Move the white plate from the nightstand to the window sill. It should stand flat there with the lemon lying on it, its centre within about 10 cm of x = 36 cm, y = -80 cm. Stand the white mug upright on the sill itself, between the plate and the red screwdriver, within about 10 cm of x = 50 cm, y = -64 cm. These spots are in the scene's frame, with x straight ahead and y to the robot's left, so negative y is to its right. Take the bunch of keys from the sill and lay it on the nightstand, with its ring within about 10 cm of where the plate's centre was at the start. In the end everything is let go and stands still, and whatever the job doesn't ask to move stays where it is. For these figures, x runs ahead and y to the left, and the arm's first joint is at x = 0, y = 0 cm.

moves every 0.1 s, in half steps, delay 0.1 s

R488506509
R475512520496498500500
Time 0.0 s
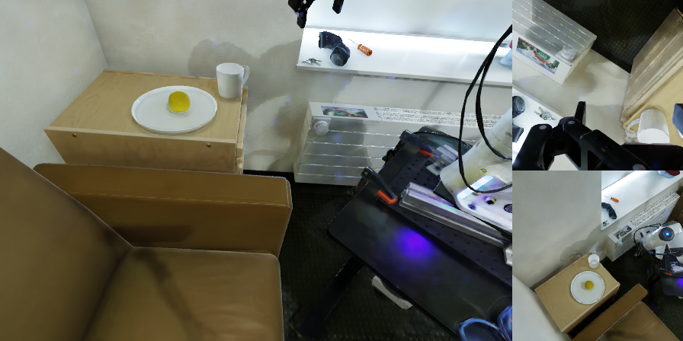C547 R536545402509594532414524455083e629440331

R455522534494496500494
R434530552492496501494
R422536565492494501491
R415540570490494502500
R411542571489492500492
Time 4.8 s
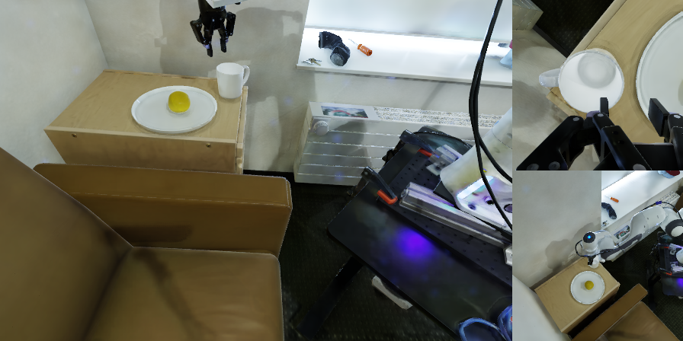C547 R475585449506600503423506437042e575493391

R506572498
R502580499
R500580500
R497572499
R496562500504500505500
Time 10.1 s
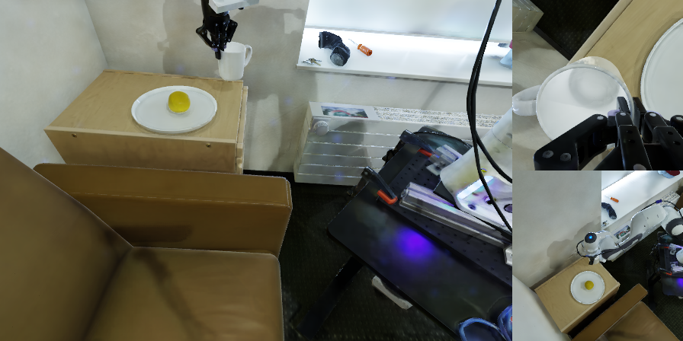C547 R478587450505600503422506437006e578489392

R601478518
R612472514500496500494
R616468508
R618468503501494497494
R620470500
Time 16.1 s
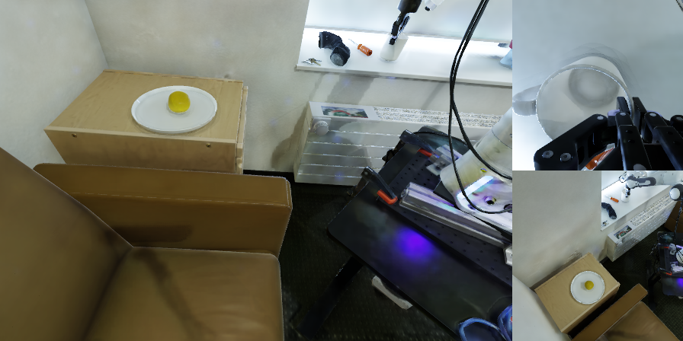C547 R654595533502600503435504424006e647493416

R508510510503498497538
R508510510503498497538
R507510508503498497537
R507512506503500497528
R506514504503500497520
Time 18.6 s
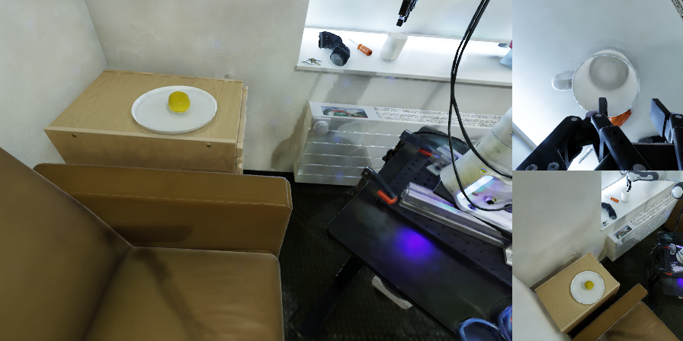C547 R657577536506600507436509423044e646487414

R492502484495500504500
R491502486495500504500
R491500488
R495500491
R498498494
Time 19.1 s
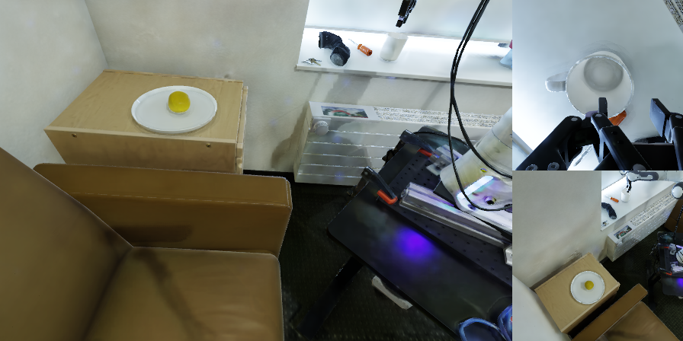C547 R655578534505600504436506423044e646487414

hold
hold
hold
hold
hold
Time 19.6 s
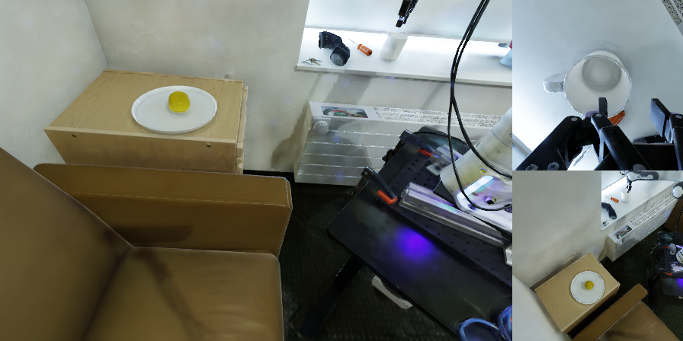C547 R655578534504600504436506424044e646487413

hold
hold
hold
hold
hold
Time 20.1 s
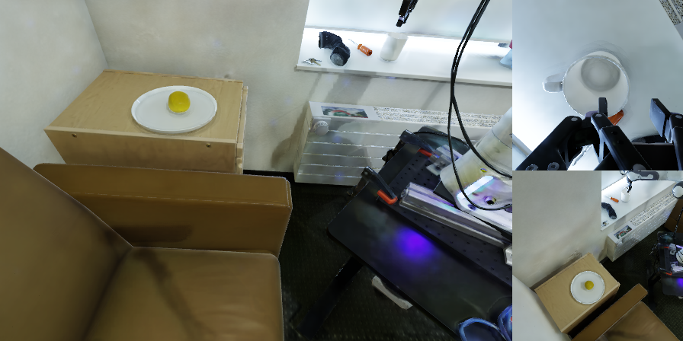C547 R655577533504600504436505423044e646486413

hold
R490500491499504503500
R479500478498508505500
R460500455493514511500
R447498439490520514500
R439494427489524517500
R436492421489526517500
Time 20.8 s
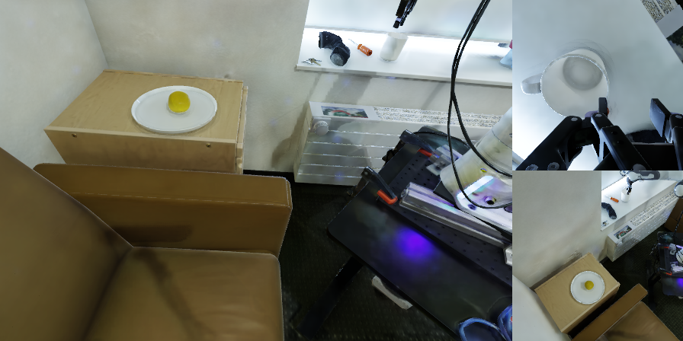C547 R648578527496600499432497427044e646481410

R437492417489528517500
R437494417489530517500
R437494417489530517500
R438496421490530519500
R439496422490530519495
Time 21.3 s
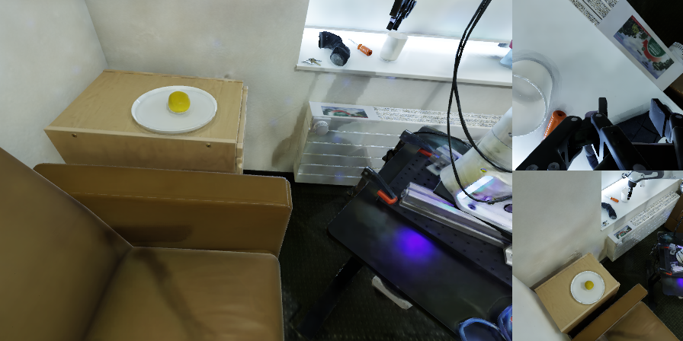C547 R635577512483598491423481439044e646472404

R440496424491532516495
R440494426491532516500
R439494427491532516500
R439492427489532517500
R439492429489532517500
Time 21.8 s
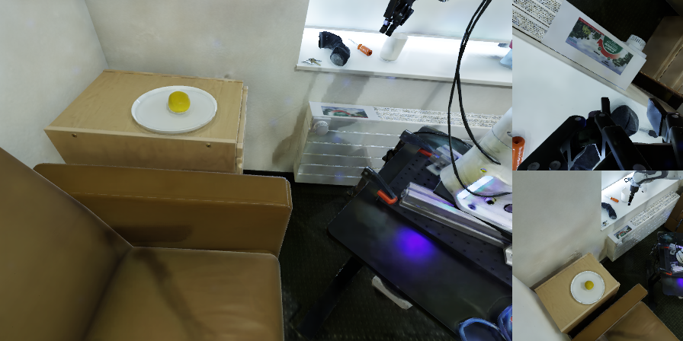C547 R623577497468594487418465454039e646464397

R440492431489532517500
R441492432491532516500
R441492432491532516500
R441492432489532517500
R443492432489532517500
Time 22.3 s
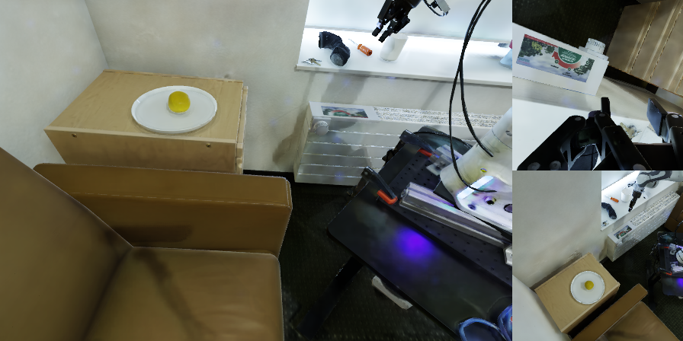C547 R610577482453587485418450472039e645457389

R441490434489532517500
R442490436490532514500
R441490439490530514500
R439492440490530512495
R438492442492528512495
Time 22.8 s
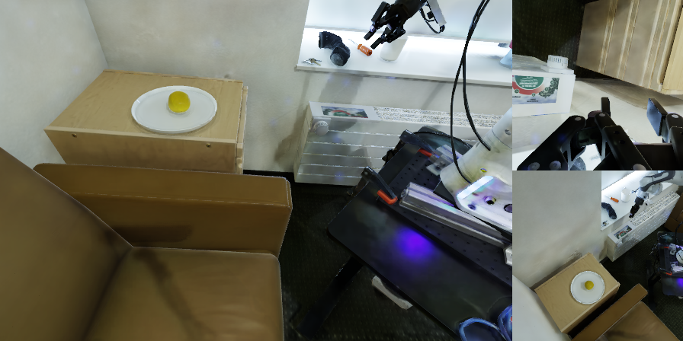C547 R598576468439578487422438491038e642452382

R437492445492528512500
R437492445493526511500
R435494447495524510500
R434494450496522508500
R432496451496520508500
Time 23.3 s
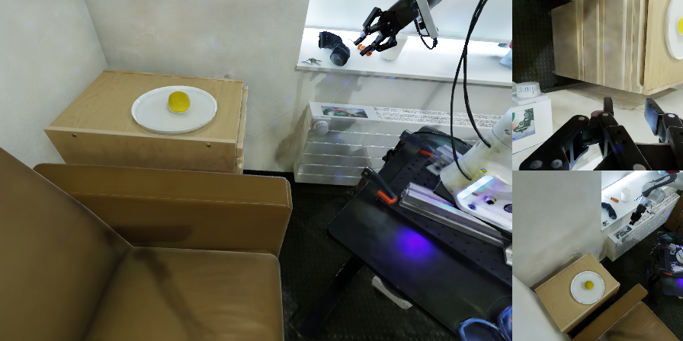C547 R584577455430571491429430508034e638448376

R429496454498518507500
R424498456500518504500
R423500458500516504500
R419500460499514503500
R418500462501514502500
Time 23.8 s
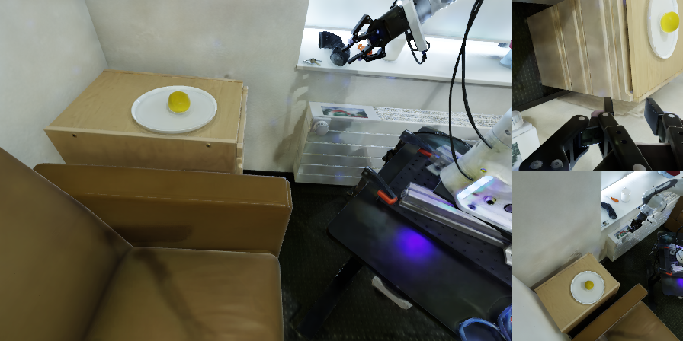C547 R571579443425566497435427519034e632445370

R415500468501512502500
R412500469501512502500
R410502470503510501500
R407502473503510501500
R405504474502508499500
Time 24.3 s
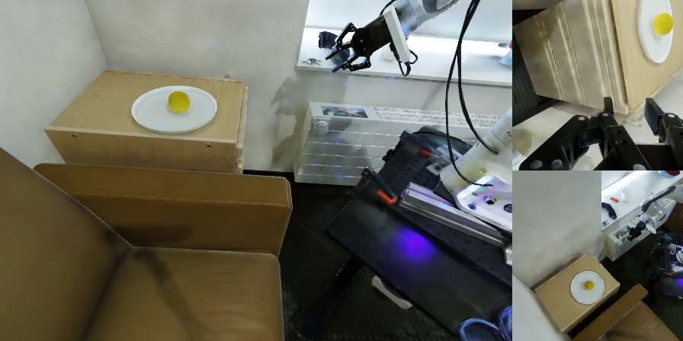C547 R557582434424565502437426526034e627444368

R402506477502508499500
R396508479504506499500
R392512480502506499500
R387516484502504499500
R383516490502504499500
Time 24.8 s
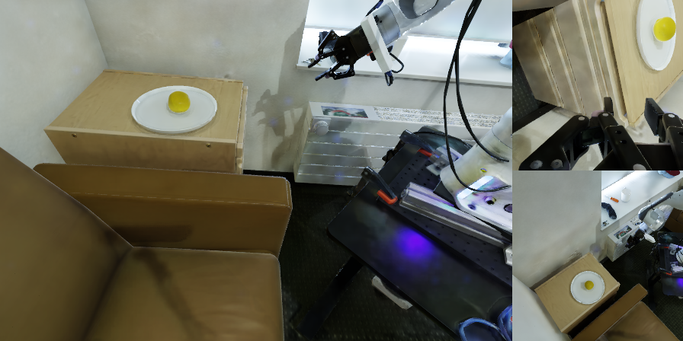C547 R543585425427568506436428528034e622445369

R377518497501504497500
R375522497501504497500
R371524499501502497500
R371528499502502495500
R374532504502500493500
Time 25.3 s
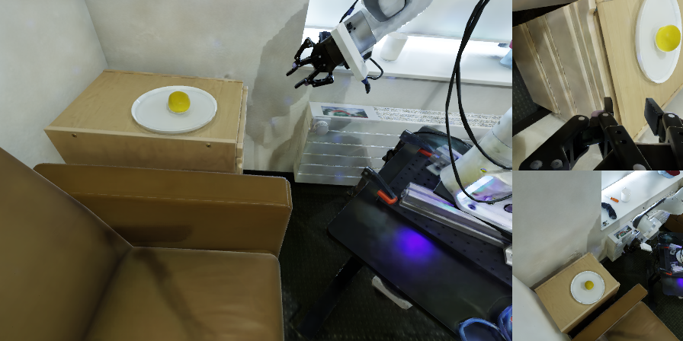C547 R527589419430571509433431527034e616450376

R374536506501500491500
R375538508503500490500
R375542508504500488500
R375544508503500486500
R377546508505500485500
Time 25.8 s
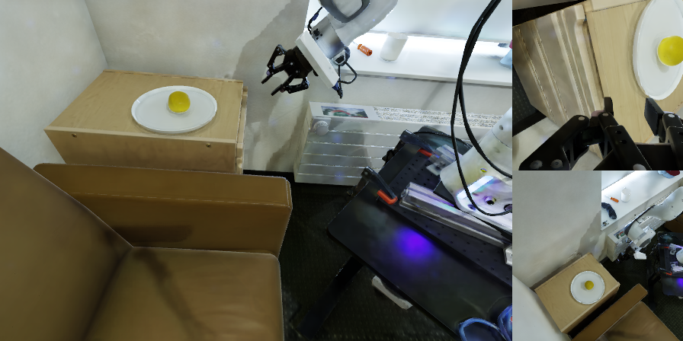C547 R510594415435576510428435525034e604457382

R377546508505500485500
R384546509505500485500
R407540513504500488500
R416538516502500489500
R426536519503502490500
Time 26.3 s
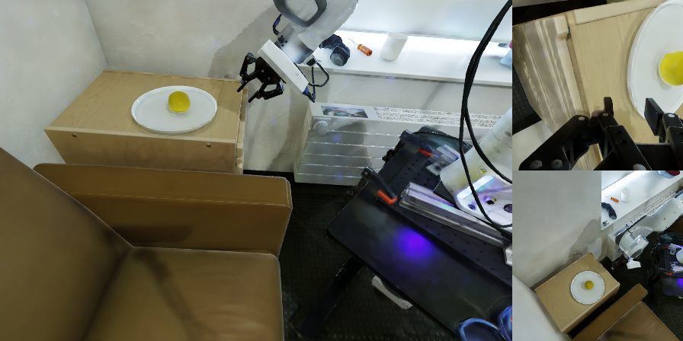C547 R494599412442581511422441521034e589466381

R430532520504502492500
R433530516504502492500
R443526513502502493500
R449522513502504495500
R454520515500504496500
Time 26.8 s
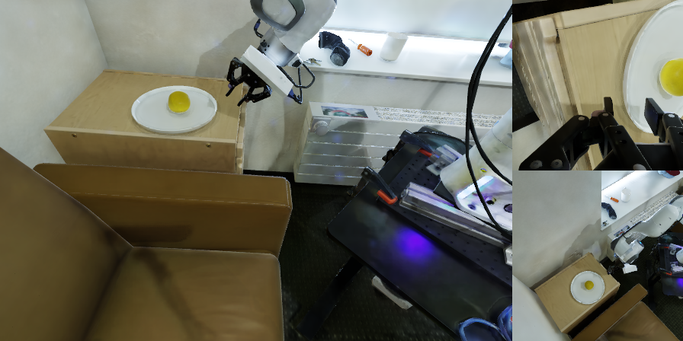C547 R488602412445582511420443519034e583471381

R456520514500504496500
R456520512500504496500
R456520512
R457518512
R464516511
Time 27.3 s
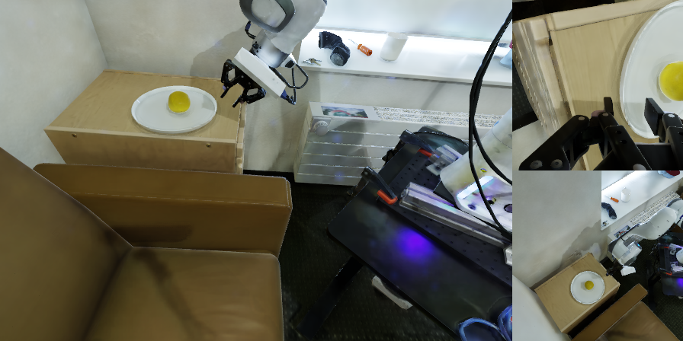C547 R484603412446583512419445519034e580474381

R471514513
R473514514
R476512515
R476512515
R477510513
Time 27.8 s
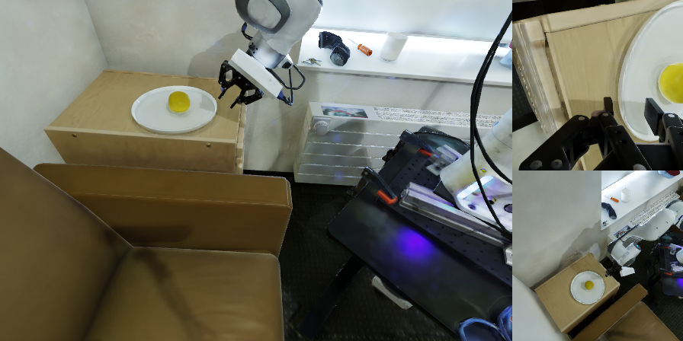C547 R483604412447584512419445520034e578476381

R482506509
R488502507
R493496505
R500494504
R503494501
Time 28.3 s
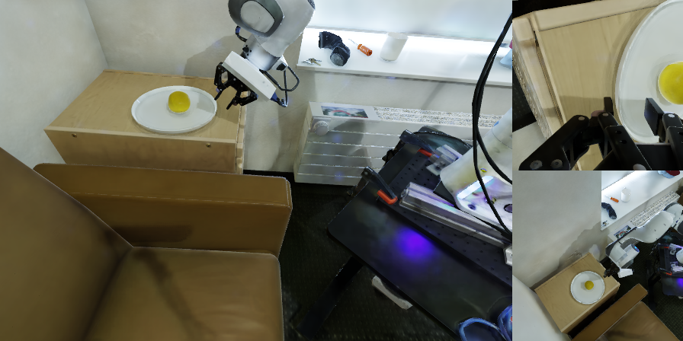C547 R480605414447584513419445520034e576478381

R504496500
R504496499
R504496499
R504496499
R504496499
R504496499
R504496499
R503496497
R503496497
R503496497
R502498495
R503498497
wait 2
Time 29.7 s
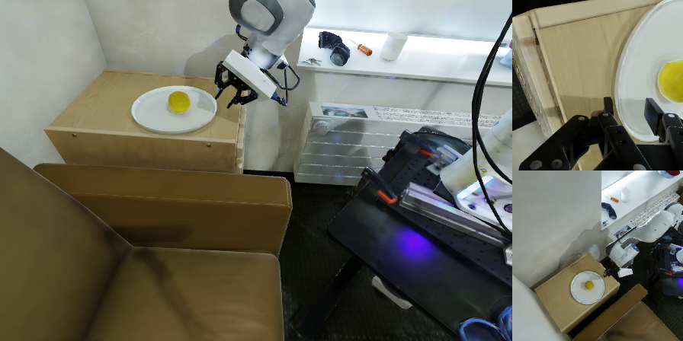C547 R481605414447584513419446520034e577478381

hold
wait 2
R488512502
R482524503
R469546507
R456566508
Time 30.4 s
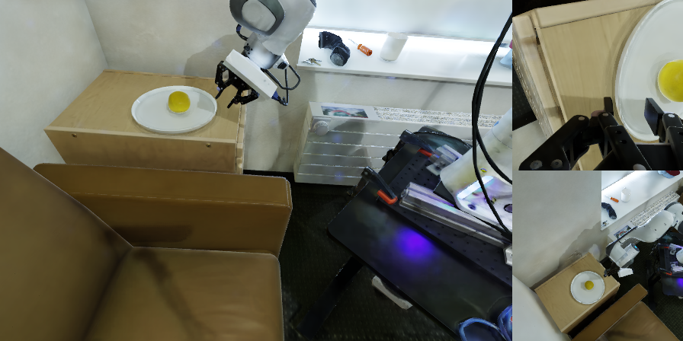C547 R481605414447584513419445520034e576479382

R451574512500500500495
R452576514502500499495
R455568517502502499494
R459558517
R465544515502502499492
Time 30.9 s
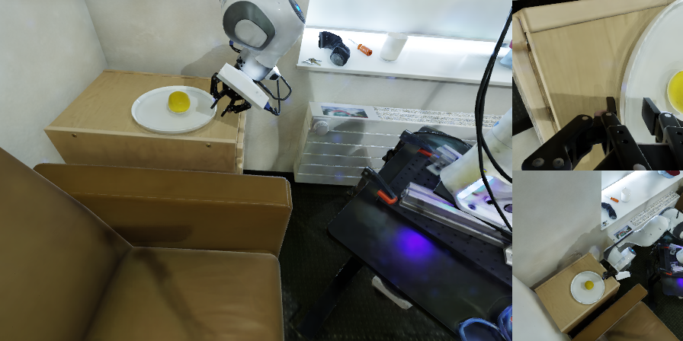C547 R476615414447584512419445520027e572486383

R471536515504502499494
R478530515503502497490
R481528513503502497495
R483526513503502497491
R486526509501502497495
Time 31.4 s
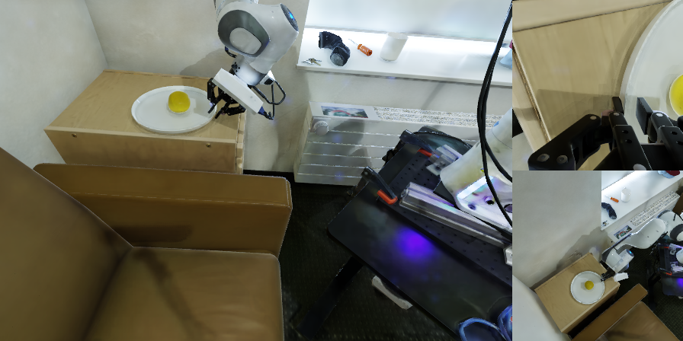C547 R473617415446583512419444520015e570490383

R490524508500502496485
R489522506500502496488
R492520507500502496488
R492518507501502497493
R490516508501502497495
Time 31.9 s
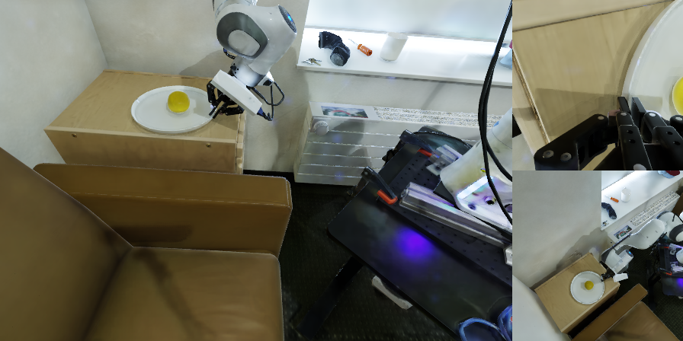C547 R472618415446584512419445520005e570492384

R490516508501502497495
R492516507501500497495
R495516504
R499516503
R500500500500500500495
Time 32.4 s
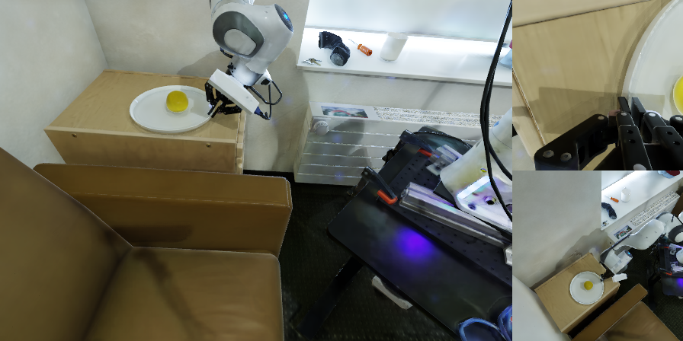C547 R471618416447584513419446521005e569493384

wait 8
R504496499
R504490499
R510484498
R516476498
R529476498
R544474498
R559474497
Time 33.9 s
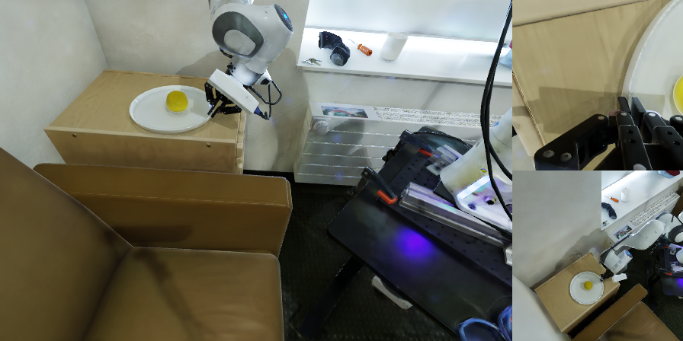C547 R472618416447584513419446521005e570492384

R571472497
R578472497
R581470493
R582470491
R581468489
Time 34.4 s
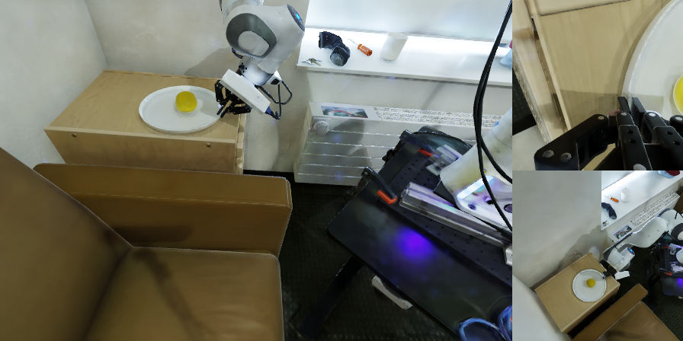C547 R482618417448584512418446520005e573485383

R581468489
R581466489
R579466490
R579464488
R577464488
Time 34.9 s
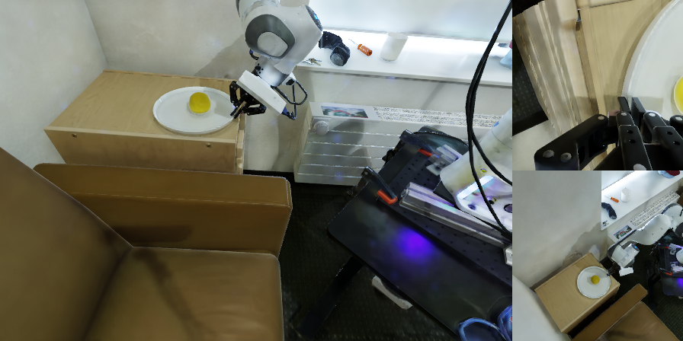C547 R491618416448585512418447521005e576479381

R575464489
R573462490
R572462492
R566466493
R557468494504500505495
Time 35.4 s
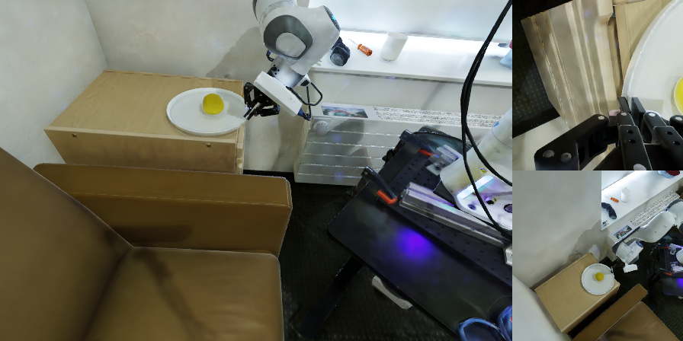C547 R502618415449585511417448522005e579474379

R547474495504500505495
R538478494504500505495
R533482496
R530484495
R528484496503500503528
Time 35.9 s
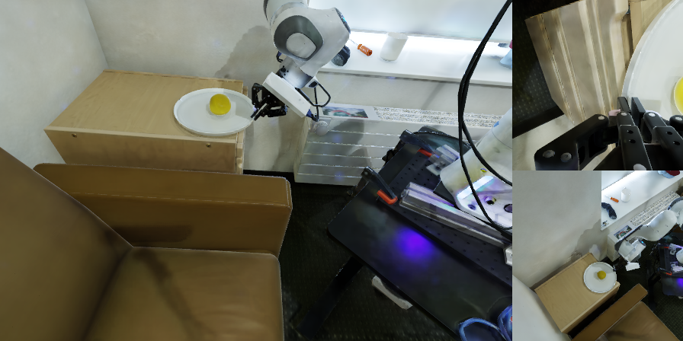C547 R505618415448585512418447522004e580471378

R528484496503500503528
R526484497503500503526
R518480497503500503518
R512476498504498505509
R508474499504498505500
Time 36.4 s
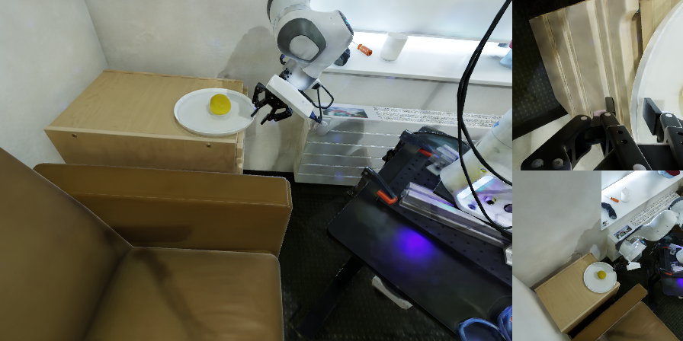C547 R508619415449585511418448522032e580470378

R506474500504498505500
R506478500
R504486499
R501494497
hold
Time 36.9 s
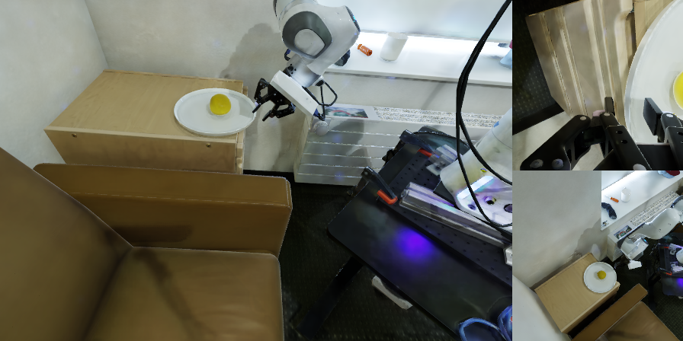C547 R509615415447584513419445521032e582468377

R498506501
R498508501
R498508505502500510500
R496510508504498522500
R500512511506496534506
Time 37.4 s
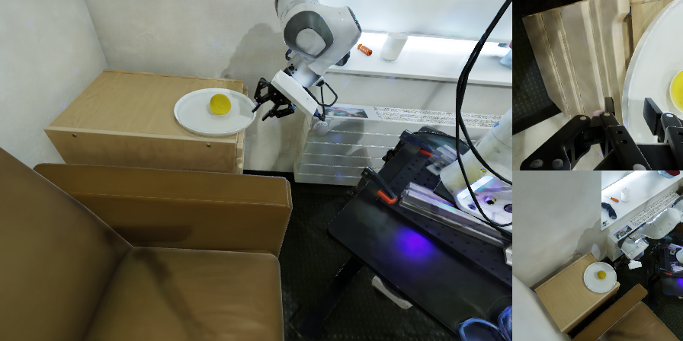C547 R508615415443581513421441520032e583467377

R504510511506494540506
R507508512508494544508
R506506511509494546500
R504506511509494548506
R504512511509494548500
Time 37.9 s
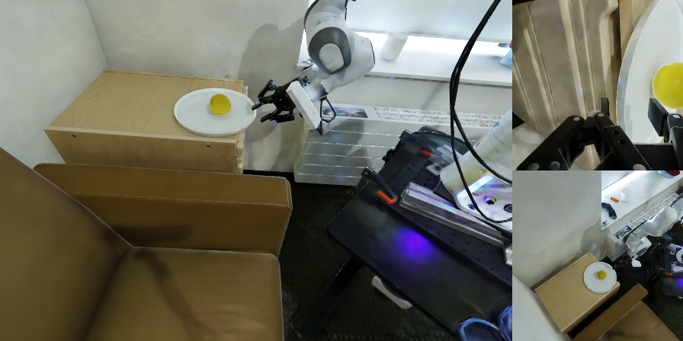C547 R507615417419557514444418512043e584470381

R502516510507494548506
R502522510507492547500
R500524506507490547506
R498526505507488547500
R497528503505488547507
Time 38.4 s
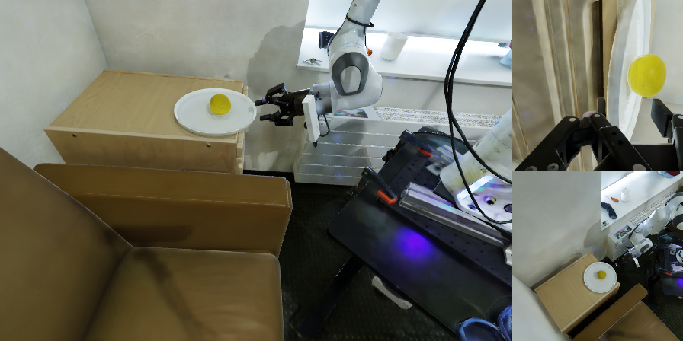C547 R508615420405528515473404504051e585479391

R495532504506488549500
R492534507504488545505
R489536506505488541500
R489534504502490527500
R489530498500492517500
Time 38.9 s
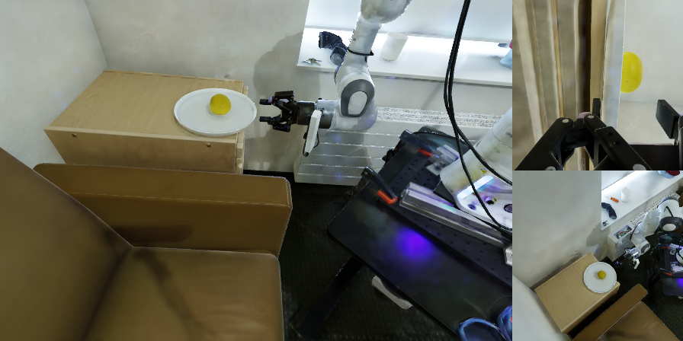C547 R509616422401504512496400499056e585492400

R488524496499492509500
R488516492498492505500
R488514492497492503500
R492514490496494501500
R493514494496496501500
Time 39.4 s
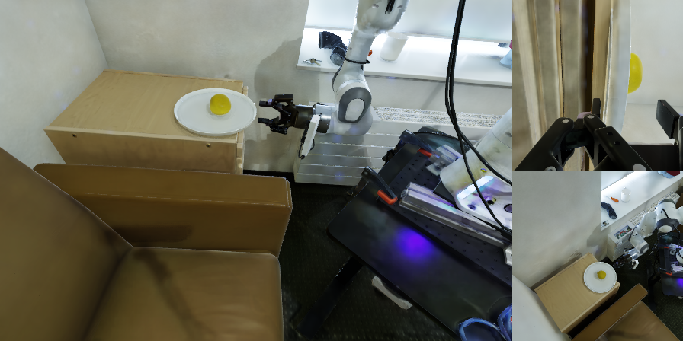C547 R507617421400500510500400498056e585498402

R497514497
R497510499
R500506500
hold
hold
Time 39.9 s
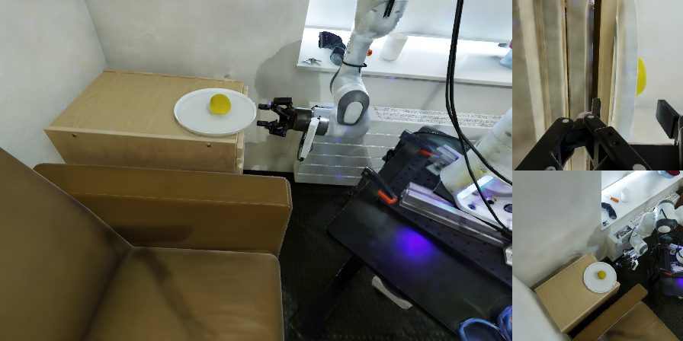C547 R507619421400499509501400499056e585500404

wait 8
R489498500
R479498501
R466500500
R458502501
R456504502
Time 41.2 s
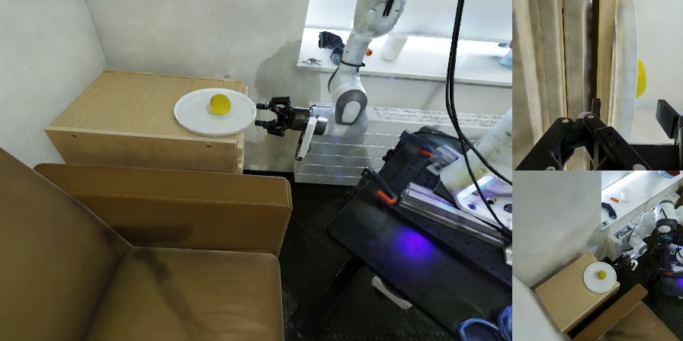C547 R504618420400499508501400500056e585500403

R458506503
R470508505
R479508506
R488510507
R489510506
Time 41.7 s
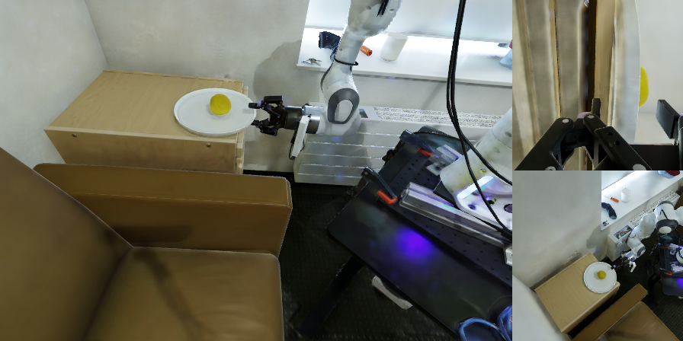C547 R499618420400499507501400500056e584500402

R491510505499504498460
R493510505499504498460
R493510505499504498460
R493510505500504500460
R493508505500504500464
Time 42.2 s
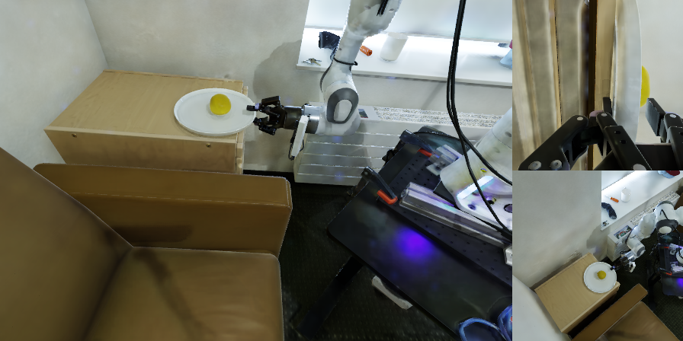C547 R499619421400501508499400500027e583500402

R493502503501502502472
R493498503501502502479
R493496505501500504479
R495494504501500504479
R497494503
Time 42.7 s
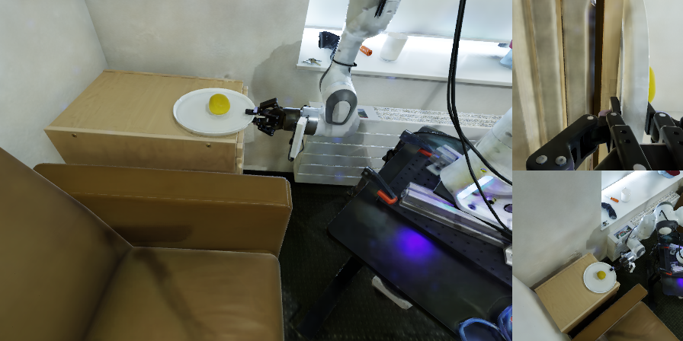C547 R498620421400501509499400501021e583500402

R501494502
R501494502
R503494501
R503490501
R503484501
R503466501502500506490
R503450501502500506490
R503432501501500508490
R502418499502500510490
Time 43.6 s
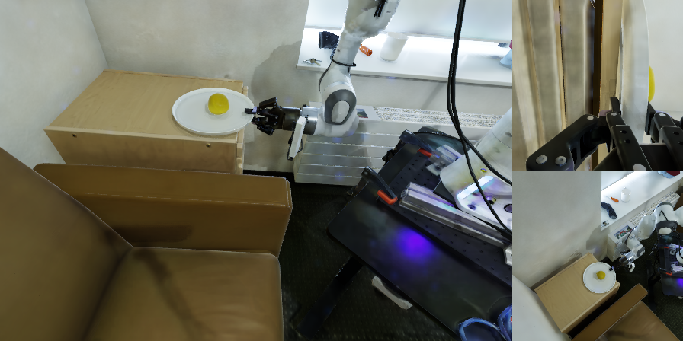C547 R497618422400500509500400500021e583499402

R506418498502500510490
R509424495501500508490
R510436492498500507490
R512446491498500507490
R512452491498500507490
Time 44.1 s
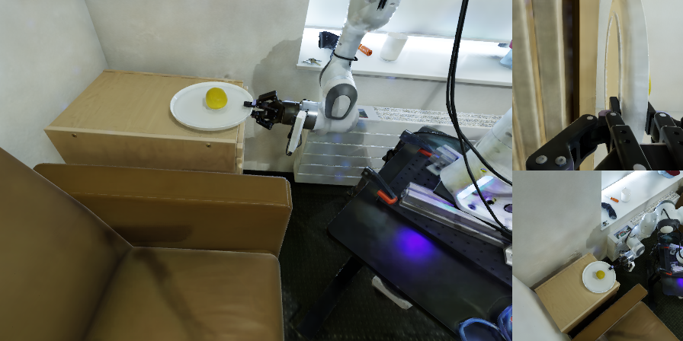C547 R497613422400498509502400499021e583497401

R510454492498500507490
R511456494498500507490
R509456495498500507490
R507460495
R505470496
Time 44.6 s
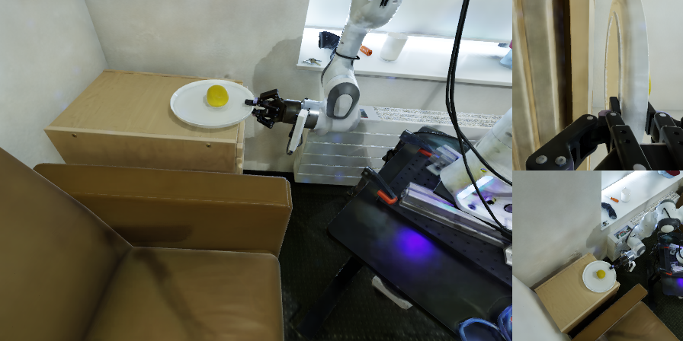C547 R498609422401496510504400499021e584494401

R502482495
R500494496
R499502496
R499506498
R498508501
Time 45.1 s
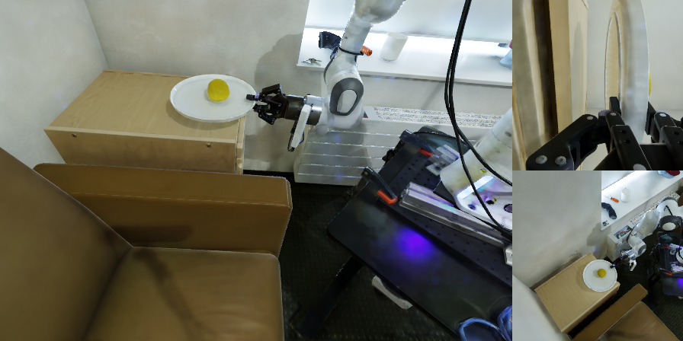C547 R498607421401495509505400500021e586491401

R498508501
R496506501
R496506501
R496506501
R497506503
R497506503
R501500504
R506492504
R515472507
R527450509
R541424512
R554400514
R565390514
R571388514
